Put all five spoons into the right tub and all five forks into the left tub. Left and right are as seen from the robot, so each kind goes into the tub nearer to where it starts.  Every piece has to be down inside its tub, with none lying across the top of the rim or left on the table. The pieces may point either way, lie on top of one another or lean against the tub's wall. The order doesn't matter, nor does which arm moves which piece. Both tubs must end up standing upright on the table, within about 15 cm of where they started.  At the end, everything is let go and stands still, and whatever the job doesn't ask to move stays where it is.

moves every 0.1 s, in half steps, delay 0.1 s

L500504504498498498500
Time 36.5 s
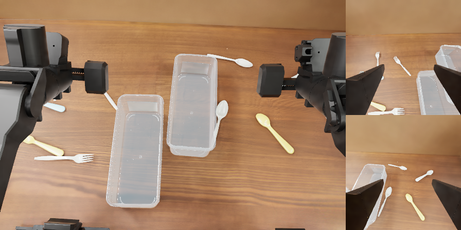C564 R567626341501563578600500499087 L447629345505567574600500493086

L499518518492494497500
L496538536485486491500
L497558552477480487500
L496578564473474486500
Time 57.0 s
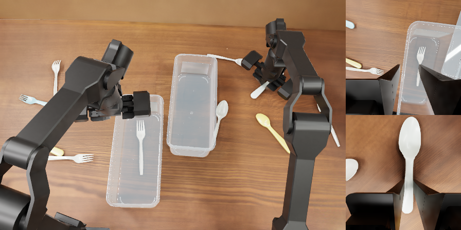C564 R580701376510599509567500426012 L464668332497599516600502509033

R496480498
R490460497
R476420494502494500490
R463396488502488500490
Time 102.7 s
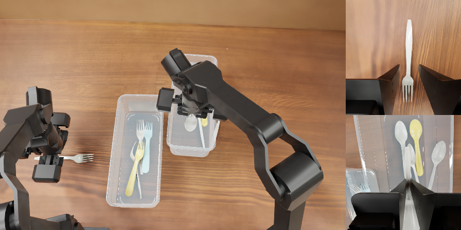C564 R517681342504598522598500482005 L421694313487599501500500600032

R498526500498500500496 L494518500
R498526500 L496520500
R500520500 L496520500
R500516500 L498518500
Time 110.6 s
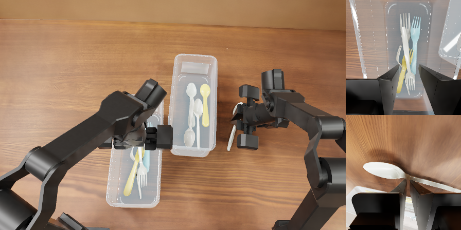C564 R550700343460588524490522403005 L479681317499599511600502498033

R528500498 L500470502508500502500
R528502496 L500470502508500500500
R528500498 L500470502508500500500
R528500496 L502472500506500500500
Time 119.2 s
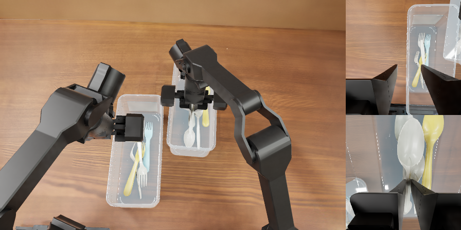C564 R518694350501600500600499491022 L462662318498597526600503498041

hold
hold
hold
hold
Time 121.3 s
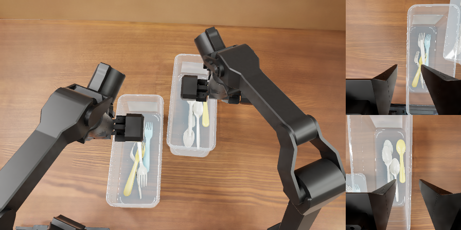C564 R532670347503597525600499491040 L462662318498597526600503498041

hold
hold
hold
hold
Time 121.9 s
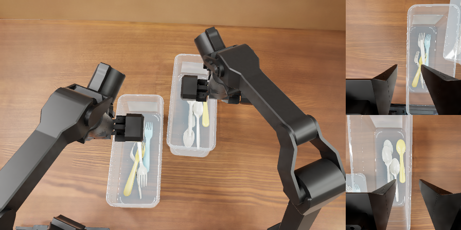C564 R532670347503597525600499491040 L462662318498597526600503498041

done
